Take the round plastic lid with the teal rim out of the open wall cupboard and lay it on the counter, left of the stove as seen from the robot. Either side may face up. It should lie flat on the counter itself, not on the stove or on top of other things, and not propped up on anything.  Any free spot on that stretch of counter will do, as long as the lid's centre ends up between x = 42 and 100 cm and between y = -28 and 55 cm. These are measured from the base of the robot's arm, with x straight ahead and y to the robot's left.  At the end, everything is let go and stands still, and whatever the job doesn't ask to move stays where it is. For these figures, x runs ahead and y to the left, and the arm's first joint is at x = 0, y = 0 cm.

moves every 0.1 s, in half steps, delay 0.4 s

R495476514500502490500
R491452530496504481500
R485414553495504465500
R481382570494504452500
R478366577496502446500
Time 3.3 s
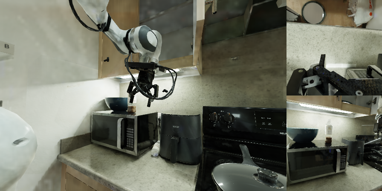C498 R491506383479598497412482544088e434432289

R480360576495502443500
R485366572495500443500
R490372571494498445500
R496382573493494447500
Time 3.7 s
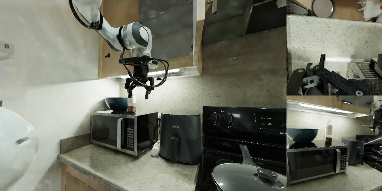C498 R488494392499600496410501544088e432432290

R500390575495492448500
R500396575495490448500
R499398572496488449500
R499402569498486450500
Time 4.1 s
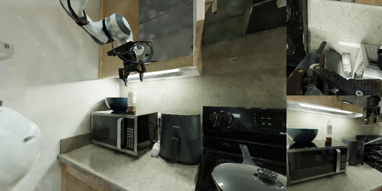C498 R484475402528596496413527541088e430432293

R498404567498486450500
R497408564497484452500
R497412561497482452500
R497416561498478453500
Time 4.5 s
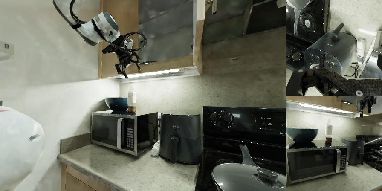C498 R484461412553585499420551533088e430433299

R500418560498476453500
R501420562498472453500
R501422562496470453500
R501430559494468452500
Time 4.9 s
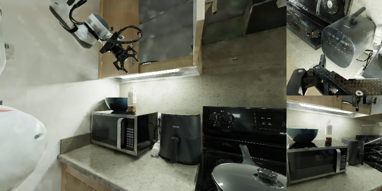C498 R483448421573568504433570525088e429433302

R501436554494466452500
R499440550494466452500
R499442543494466452500
R497442537494464452500
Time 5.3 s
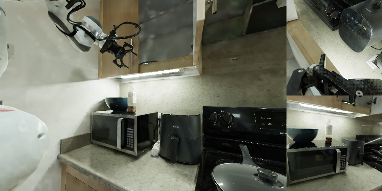C498 R482437429585550515448584517088e428433303

R500442532492464451500
R504446527492464451500
R505448525491466453500
R505456521493468457500
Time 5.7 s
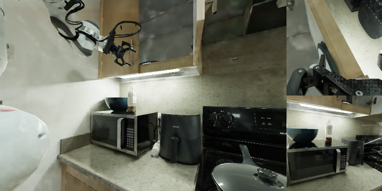C498 R482428439591529529467594509088e428433302

R503462517493472461500
R503476507494480474500
R502488497496488485500
R500494493497494491500
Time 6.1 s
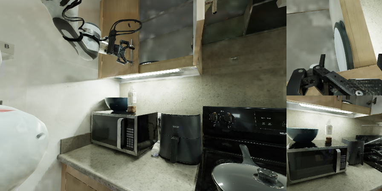C498 R482420445589509544488599503088e427433298

R500494493497496493500
R500494493
R502494494
R503496492
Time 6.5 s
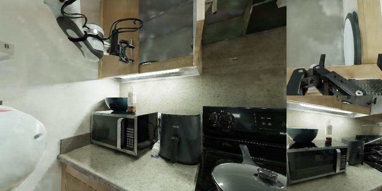C498 R482418447586502550498600501088e427432296

R503496492
R502498497
hold
hold
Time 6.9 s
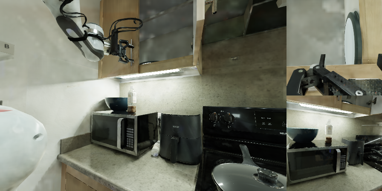C498 R482417447586500551500600500088e427432295

hold
hold
R513510509502502501500
R527518514502504501500
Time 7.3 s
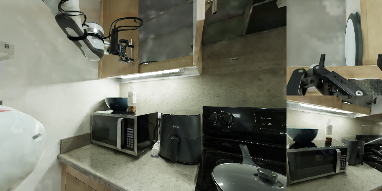C498 R482417446586500552500600500088e427432295

R545528523502508501500
R557536534502510501500
R564536541503510502500
R563532543505510503500
R547516537508508503500
R541506536508506503500
R535500534508506503500
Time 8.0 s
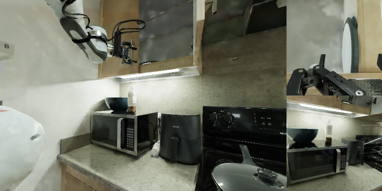C498 R489422447587500549501600497088e428432297

R533498533508506503500
R532498531506504502500
R524498529506504502500
R521496526506502502500
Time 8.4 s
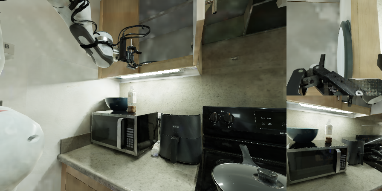C498 R496426450589501546501600497088e430433302

R518494527509502501500
R519494525509502501500
R521494526508502503500
R521496526506502502500
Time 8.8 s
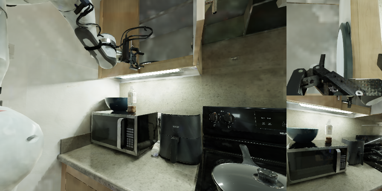C498 R500427452589501545501600497088e432433305

R515494525506500502500
R509494523506500502500
R505494521506500502500
R504494519506500502500
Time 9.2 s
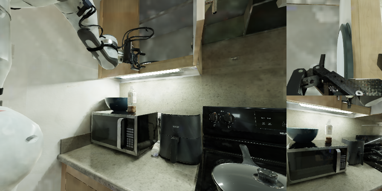C498 R503427453590500544501600497088e432434307

R502494518506500502500
R502494518506500502500
R500494517506500502500
R500496514
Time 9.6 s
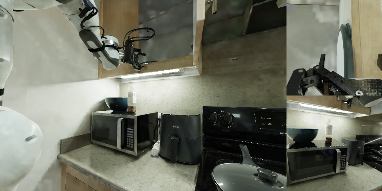C498 R503427454590500544501600497088e433434308

R499498509
R498500503
R496500499
R495500497
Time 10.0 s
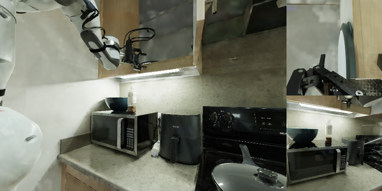C498 R504427456590500544500600499088e434434309

R495500497
R496500495
R499500494
R500500493
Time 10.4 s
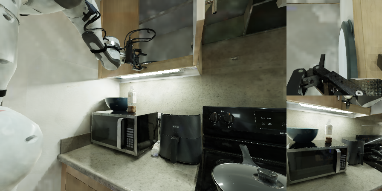C498 R504427457590500544500600500088e434435310

R500500493
R500500493
R500500493
R500500493500500500460
R502500494500500500460
R502500494500500500460
R501502496500500500460
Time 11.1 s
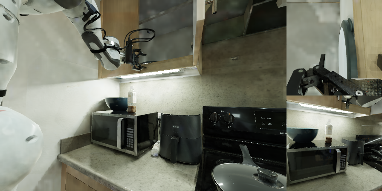C498 R504427457590500544500600500088e434435310

R501504496500500500460
R501504496499500502460
R502504497500500500460
R502502497500500500467
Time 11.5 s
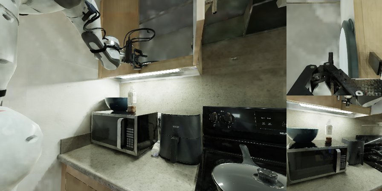C498 R504426457590500544500600501054e434435310

R501502498500500500478
R501500498500500500486
R501500498500500500486
R503500499500500500486
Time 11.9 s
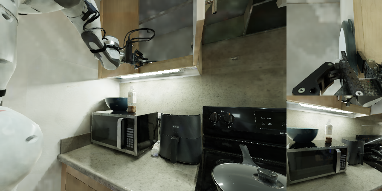C498 R503426456590500544500600500014e434435310

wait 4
R509500494500498500490
R516500487500494500490
R529500476500488500490
R538500466499482502490
R547500452499476502490
R551500443498474499490
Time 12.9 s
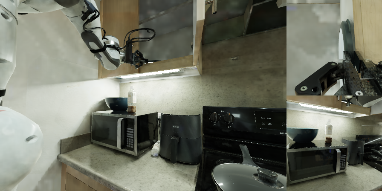C498 R504426455590500544500600501014e434434308

R534502453498480499490
R525504457500482500490
R514506466499482502490
R513506470499482502490
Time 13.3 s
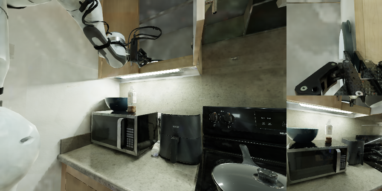C498 R512426450585500553500600500014e433433303

R513504475499484502490
R510502478500486500490
R506502485500488500490
R503500488500490500490
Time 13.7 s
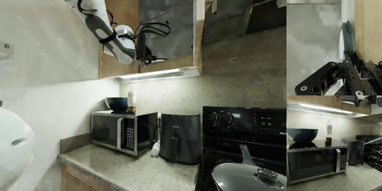C498 R518426444581500559500600500014e433432297

R502500489500490500490
R501500491500490500490
R504500491500490500490
R501498496500492500490
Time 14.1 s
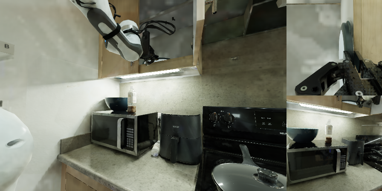C498 R520426440578500563500600500014e432432294

R497498498500494500490
R493498503
R492498504
R494498505
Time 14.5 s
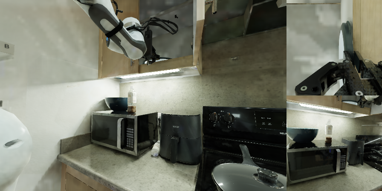C498 R522426438576500565500600501014e432432292

R493498507
R493498507
R493498507
R494498505
R495498507
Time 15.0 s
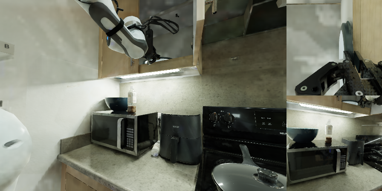C498 R522426437575500566500600501014e432432292

R498500506
R499500504
R499500504
R499498504
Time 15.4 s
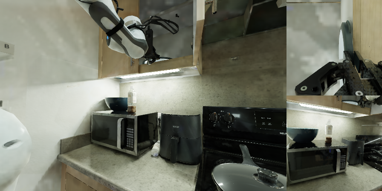C498 R521426437575500567500600501014e432432292

R499498504
R501498503
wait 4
R501498503500500500523
R501498503500500500523
R501498503500500500523
R503498502500502500513
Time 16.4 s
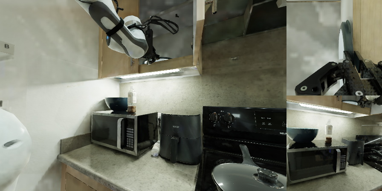C498 R521426437574500567500600500014e432432292

R504498501
R504498501
hold
hold
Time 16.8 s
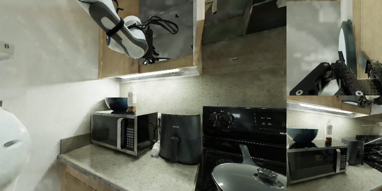C498 R521426438574500567500600500037e432432292

hold
hold
hold
hold
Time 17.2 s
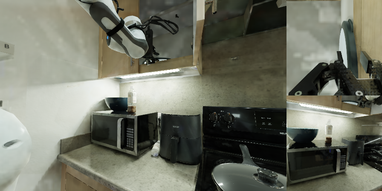C498 R521426438574500567500600500037e433432292

R504500505
R505502511
R505502518
R502502521
R503500524
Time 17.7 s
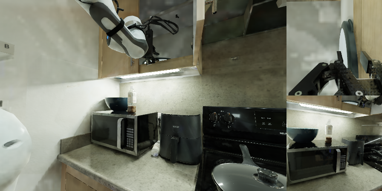C498 R521426438574500567500600500037e433432293

R503498524
R502498518
R499498512
R498496506
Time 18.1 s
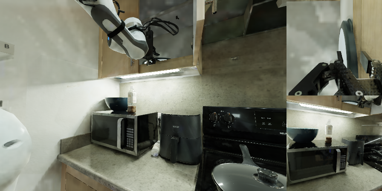C498 R522427440574500567499600500037e434432294

R498496503
R497496501
hold
hold
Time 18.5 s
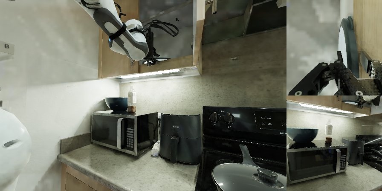C498 R522427442574500567499600500037e434432296

hold
hold
hold
hold
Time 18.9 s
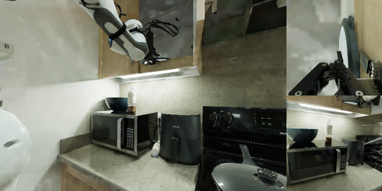C498 R522426442574500567500600500037e434432296

R500500500500500500463
R500500500500500500463
R500500500500500500467
R500500500500500500477
R500500500500500500484
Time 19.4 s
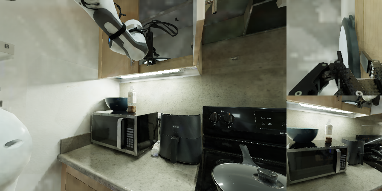C498 R522426443574500567500600500034e434432296

R500500500500500500484
R500500500500500500484
hold
hold
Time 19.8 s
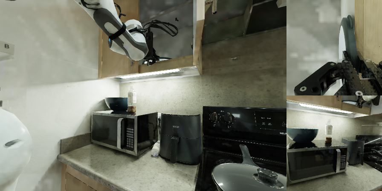C498 R522426443575500567500600500016e434432296

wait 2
R499488497
R501476496
R502462487
R502452480
R501460481
R499472484
R495484489
R496492492
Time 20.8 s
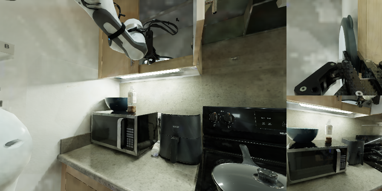C498 R522423442575500566500600500016e434432296

R496494495
R496498495
R497500498
hold
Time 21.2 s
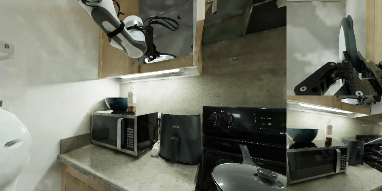C498 R523420441575500566500600500016e434432295

hold
hold
hold
hold
